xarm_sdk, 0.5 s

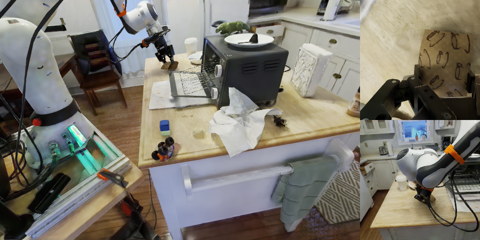R 644 155 38, 5 -41 -91, -14 90 -42, 57. Camera -41 -652 404, 53 60 -60, 70 -71 -9
arm.set_servo_cartesian([644.2, 155.5, 37.6, -155.4, -0.5, -171.7])
arm.set_gripper_position(551)

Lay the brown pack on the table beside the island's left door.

arm.set_servo_cartesian([650.0, 158.0, 32.0, -155.4, -0.3, -171.7])
arm.set_gripper_position(745)
